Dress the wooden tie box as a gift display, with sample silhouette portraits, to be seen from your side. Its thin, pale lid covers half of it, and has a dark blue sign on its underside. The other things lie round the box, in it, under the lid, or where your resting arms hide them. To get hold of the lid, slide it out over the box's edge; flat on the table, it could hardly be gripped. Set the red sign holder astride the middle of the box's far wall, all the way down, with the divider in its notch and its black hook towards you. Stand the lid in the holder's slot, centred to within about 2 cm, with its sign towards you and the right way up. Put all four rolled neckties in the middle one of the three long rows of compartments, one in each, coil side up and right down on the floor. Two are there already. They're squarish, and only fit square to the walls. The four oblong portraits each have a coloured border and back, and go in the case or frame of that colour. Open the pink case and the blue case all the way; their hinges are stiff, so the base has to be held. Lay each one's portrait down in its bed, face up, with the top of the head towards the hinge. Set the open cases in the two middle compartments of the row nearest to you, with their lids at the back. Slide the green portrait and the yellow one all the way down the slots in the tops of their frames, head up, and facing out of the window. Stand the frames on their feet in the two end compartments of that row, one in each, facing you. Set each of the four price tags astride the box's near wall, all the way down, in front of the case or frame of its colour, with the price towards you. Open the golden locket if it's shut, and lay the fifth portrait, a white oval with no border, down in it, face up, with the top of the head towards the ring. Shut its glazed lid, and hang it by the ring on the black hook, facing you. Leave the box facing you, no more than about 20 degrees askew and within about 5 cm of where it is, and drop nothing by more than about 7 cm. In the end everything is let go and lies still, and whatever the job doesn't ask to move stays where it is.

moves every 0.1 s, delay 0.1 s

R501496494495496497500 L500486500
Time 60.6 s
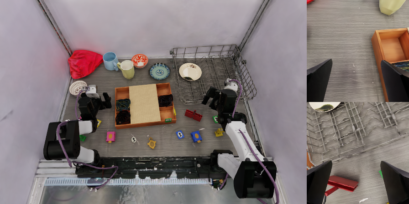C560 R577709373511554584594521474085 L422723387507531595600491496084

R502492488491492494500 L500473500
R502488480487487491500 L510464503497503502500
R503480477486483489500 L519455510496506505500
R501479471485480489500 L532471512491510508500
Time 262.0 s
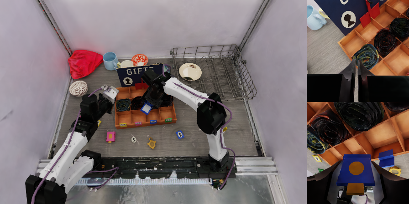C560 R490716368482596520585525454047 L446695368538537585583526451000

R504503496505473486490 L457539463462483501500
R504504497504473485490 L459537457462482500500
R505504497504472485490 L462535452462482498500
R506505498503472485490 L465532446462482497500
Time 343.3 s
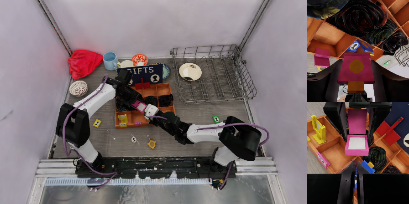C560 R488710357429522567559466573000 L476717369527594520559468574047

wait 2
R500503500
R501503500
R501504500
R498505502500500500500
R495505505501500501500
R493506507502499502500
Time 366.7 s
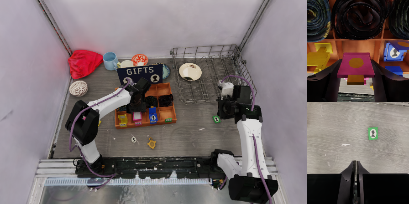C560 R577698347492582556598498517000 L473727363495596529600502509047

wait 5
L501501501503500499490
L502504501506499499490
L503505501506499499490
L501505500505499499490
L499500501504499499490
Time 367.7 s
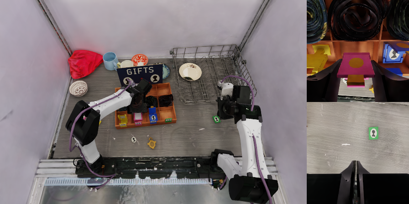C560 R577699347491582556598498517000 L474728363495595532600502509047

L498498502503498498490
L497499500502498499490
L497499499
L497498499
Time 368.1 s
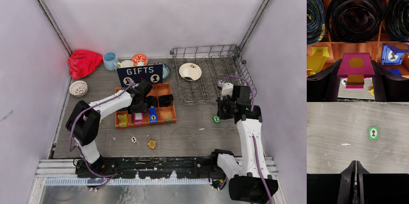C560 R577699347491582556598498517000 L474729363495594533600502509047

L498496500
L499496501
L500498501
hold
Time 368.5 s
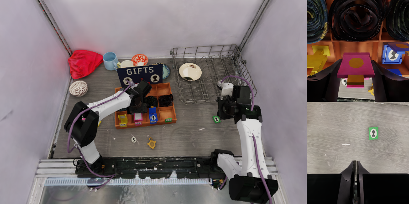C560 R577699347492582556598498517000 L474728363496594534599501510047

L499502499
L499502499
L499502499
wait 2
L499503500
L499506500
L498508501
L499509501
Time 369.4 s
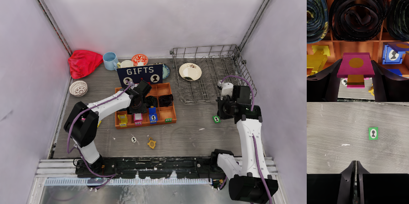C560 R577699347492582556598498517000 L474728363495594534599501510047

L499512501
L500515502
L500518502
L500520503
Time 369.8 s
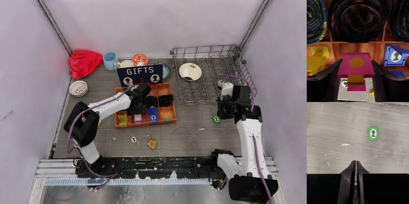C560 R577699347492582556598498517000 L473730362496594535599501510047

L501521503
L500521502
L500520502
L500518502
